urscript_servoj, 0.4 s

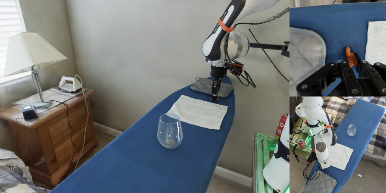R joints -26 5 -24 -145 2 150 -51, 291 -354 7, -1 1 -100, 1 100 1, 17. Camera 192 590 429, 43 -80 -43, -88 -47 -1
servoj([-0.4564, 0.0893, -0.4141, -2.5291, 0.0356, 2.6154, -0.8868])
rq_move(205)

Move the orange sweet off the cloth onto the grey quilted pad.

servoj([-0.4504, 0.1004, -0.4197, -2.5265, 0.0594, 2.6364, -0.9118])
rq_move(254)
